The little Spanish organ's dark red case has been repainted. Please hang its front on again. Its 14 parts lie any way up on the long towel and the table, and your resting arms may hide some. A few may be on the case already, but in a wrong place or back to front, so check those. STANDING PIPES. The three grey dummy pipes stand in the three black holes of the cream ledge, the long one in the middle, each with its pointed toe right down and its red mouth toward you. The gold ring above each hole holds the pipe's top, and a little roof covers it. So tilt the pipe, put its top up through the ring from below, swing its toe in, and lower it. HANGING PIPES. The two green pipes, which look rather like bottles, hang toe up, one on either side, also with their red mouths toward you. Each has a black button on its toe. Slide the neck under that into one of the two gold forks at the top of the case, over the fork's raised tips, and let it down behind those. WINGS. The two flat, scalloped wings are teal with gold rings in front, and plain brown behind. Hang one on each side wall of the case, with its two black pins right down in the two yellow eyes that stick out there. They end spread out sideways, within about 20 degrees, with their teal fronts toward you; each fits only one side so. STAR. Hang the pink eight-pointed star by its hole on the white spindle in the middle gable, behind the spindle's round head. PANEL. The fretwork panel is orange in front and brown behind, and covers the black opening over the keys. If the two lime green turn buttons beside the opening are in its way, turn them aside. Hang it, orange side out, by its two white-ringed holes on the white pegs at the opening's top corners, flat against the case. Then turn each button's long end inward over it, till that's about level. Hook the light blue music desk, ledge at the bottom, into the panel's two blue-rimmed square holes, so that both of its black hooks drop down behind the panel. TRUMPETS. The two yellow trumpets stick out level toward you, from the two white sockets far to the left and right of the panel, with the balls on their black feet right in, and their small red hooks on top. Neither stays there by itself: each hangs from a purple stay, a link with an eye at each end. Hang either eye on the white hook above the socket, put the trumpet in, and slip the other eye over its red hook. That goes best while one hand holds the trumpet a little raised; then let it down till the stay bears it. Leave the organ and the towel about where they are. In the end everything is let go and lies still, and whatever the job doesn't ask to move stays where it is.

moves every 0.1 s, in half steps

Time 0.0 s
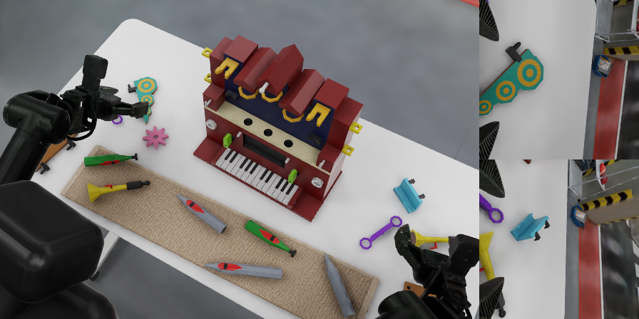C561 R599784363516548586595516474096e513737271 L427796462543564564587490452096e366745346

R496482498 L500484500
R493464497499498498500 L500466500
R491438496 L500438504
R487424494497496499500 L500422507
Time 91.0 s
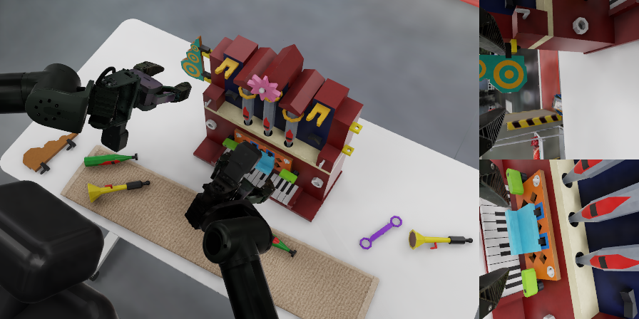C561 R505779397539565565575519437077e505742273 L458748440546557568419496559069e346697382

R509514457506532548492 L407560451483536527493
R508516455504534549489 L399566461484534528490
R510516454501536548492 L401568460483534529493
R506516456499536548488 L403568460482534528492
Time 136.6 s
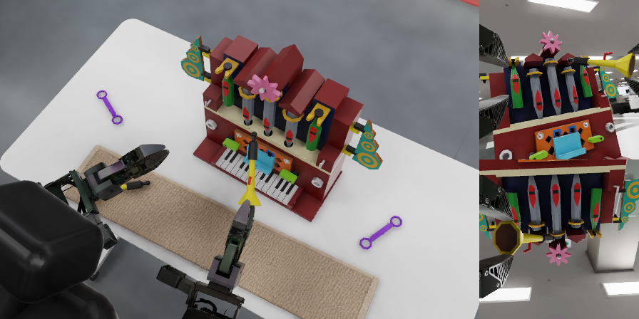C561 R500743361533458585485409461044e511737242 L457745392587482546507597525039e330713364

R407498501475478463490 L566484443499486456495e590628448
R422498498481482469490 L554488458498488462500
R443498499486486478490 L539490472498490473500
R460500499490490483490e510492497 L530494480499492482500
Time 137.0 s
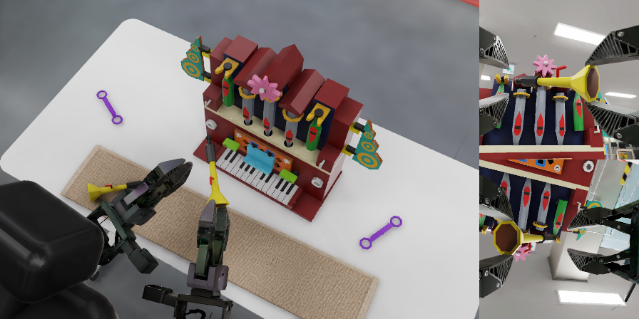C561 R482743361511467594468409472044e518733245 L469740381574458553532591527035e347735355

R481498500495496491490e502498492 L514498492499496491500
L504504500
hold
R504498502
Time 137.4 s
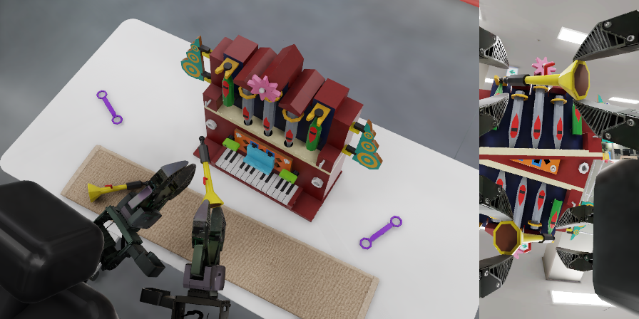C561 R481743360509469595467410473044e518733244 L470741381572457554534590527035e350737353

R504498502
hold
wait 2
L514492508
L531484516
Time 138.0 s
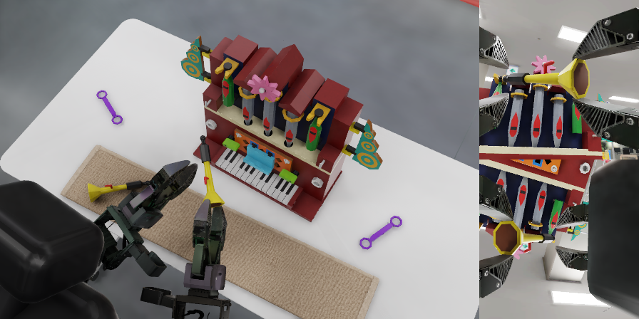C561 R481743361509469595466410473044e518733244 L471741381572457554534590526035e351737353

L535476523
L532474525
L523482519
L514486512
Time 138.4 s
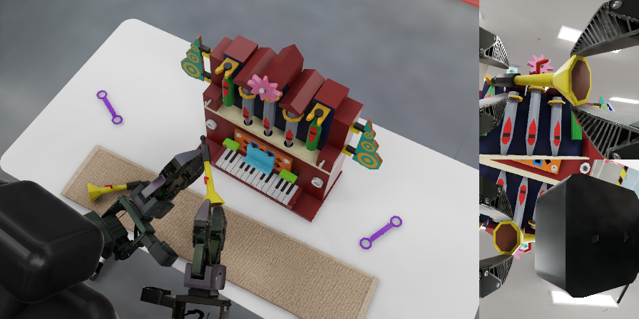C561 R481742361509469594466410473044e518733244 L477737385572457554534590526034e355737356

L506494506500500500473
L502496503500500500473
L501498502500500500479
L501498502500500500491
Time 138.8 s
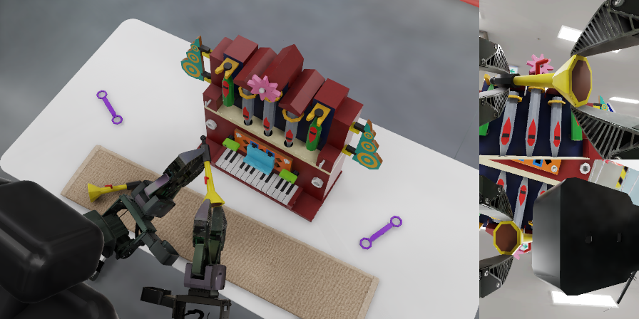C561 R481743361509469595466410473044e518733244 L478736385572457554534590526018e356737356

L501498502500500500490
L501498502500500500490
hold
hold
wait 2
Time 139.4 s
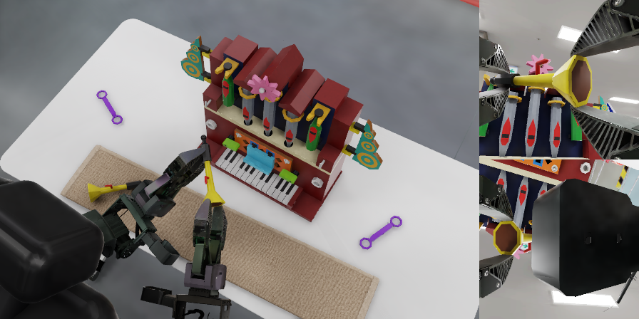C561 R481742361509468594466410473044e518733244 L478736385572457554534590526018e356737356

R499502498500500500514
R499502498500500500512
R500502500500500500509
hold
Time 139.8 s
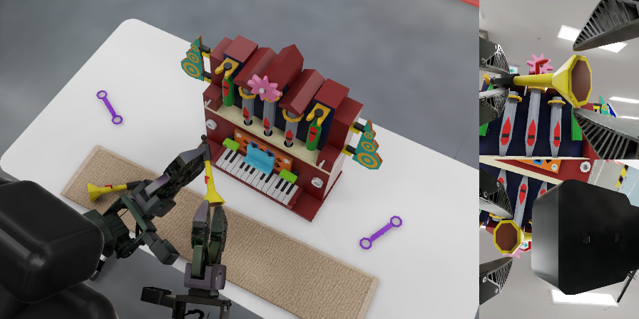C561 R481742360509468594466410473053e518733244 L478736386572457554534590526018e356737356

hold
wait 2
R499506482
R496512467
R525538452484502496500 L516512495500506504490
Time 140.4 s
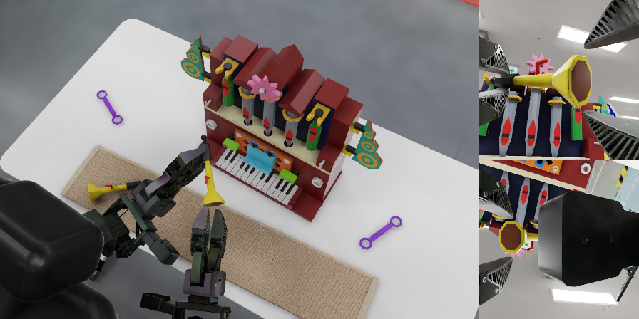C561 R482744356509470595466410474053e519731241 L478737386573457554534590526018e356737356

R553554449469502491500 L531524493498512508490
R592558474454504486496 L552538489496518512490
R611558505445506482500e568402466 L563548488495522515490
R624544518445506479493e563398476 L586562483494530518490
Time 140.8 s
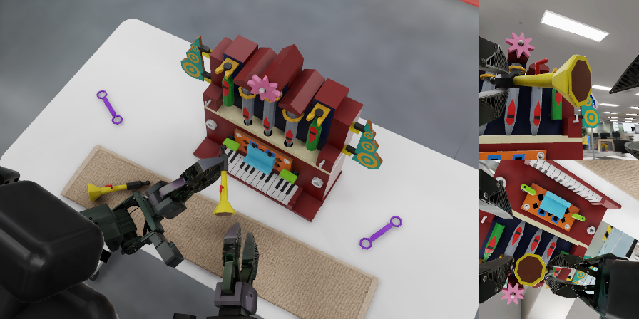C561 R500759353511505599457410509051e530716234 L489745383583466544529594518018e360735360

R626542519446506481494 L601574481494536520490
R627540521448506480493 L605576481493536523490
R628538523447504478495 L606578482494536525490
R629534524447504478493 L605576481495538522490
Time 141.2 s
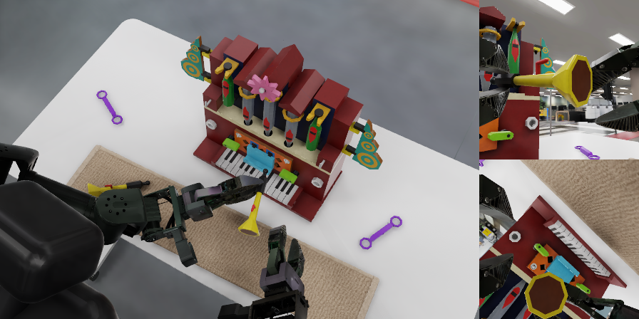C561 R524773355517544588448428546044e538700234 L510762378596483521516599506018e372732366

R632532528449506477495 L606576485495536522490
R634534531449506477493 L593566488496530521490
R632534532448506480495 L580556489497526518490
R633532534448506480493 L557542493497520514490
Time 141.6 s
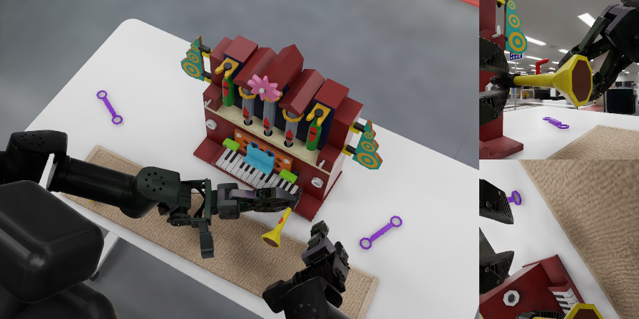C561 R549785357528574561442462572037e542697242 L528775374600497500503600500018e390729368

R631534535448506480495 L541532498499514510490
R614528534456506482494 L522516501500506504490
R596522531464506487500 L507504500
R569520521473504491500
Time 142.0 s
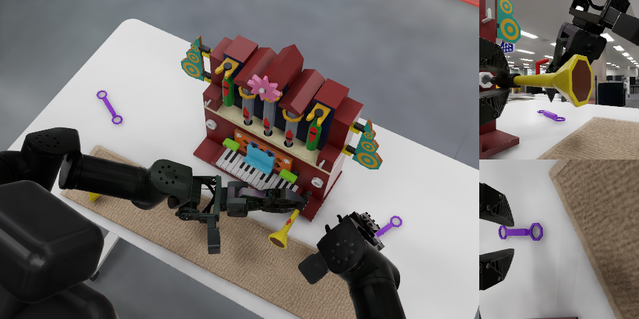C561 R570792361538586535442493581031e543701260 L532778375600500496500600500018e397728367

R550514517480502491500e491518562
R523508507490500495500e493514530
R506500506
hold
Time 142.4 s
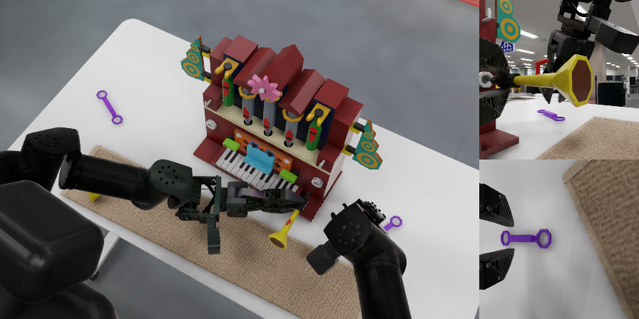C561 R575794363541586529443500582031e541703267 L532778375600500496500600500018e397728367

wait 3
R508516505
R512532509
R511542510
R511542510
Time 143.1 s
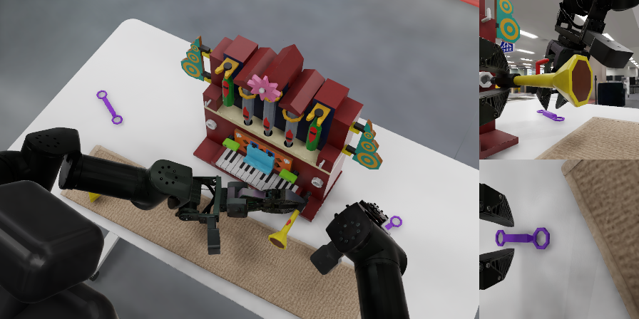C561 R577799365541586529443500582031e540705270 L532778374600500496500600500018e397728367

R509530506
R505518504
R501508502498500501469
R498504501498500501469
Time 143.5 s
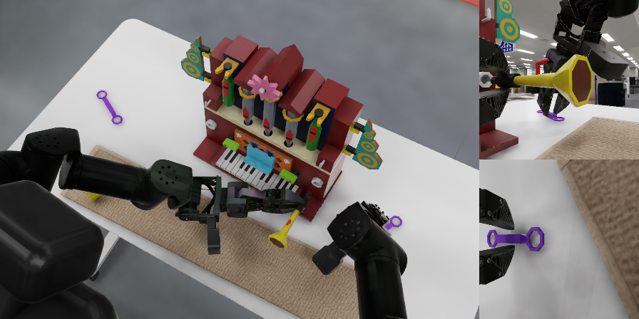C561 R579802365541587528443500582017e539707273 L532778374600500496500600500018e397728367

R498500501500500500477
R498500501500500500489
R498500501500500500489
R498500501500498500489
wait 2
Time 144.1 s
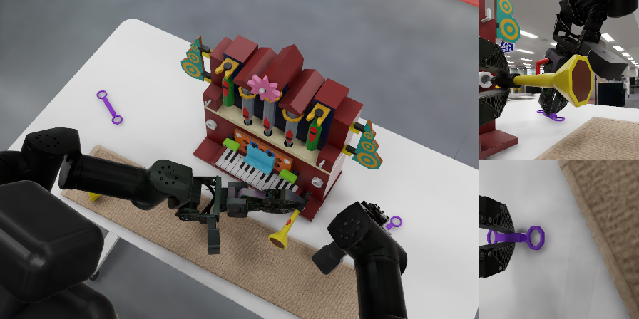C561 R578802366541587529442500582011e539707273 L532778374600500496500600500018e397728367

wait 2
R500488500
R501476502
R501444502
R498416504
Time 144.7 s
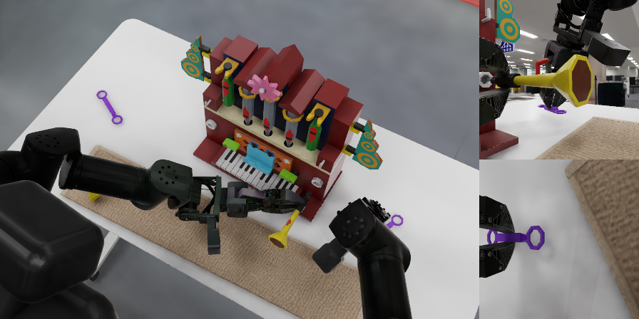C561 R578796365541587528442501582012e541704270 L532778374600500496500600500018e397728367

R475402501507496496490
R450402495509490492490
R425410485511486491490
R419410482514486492490
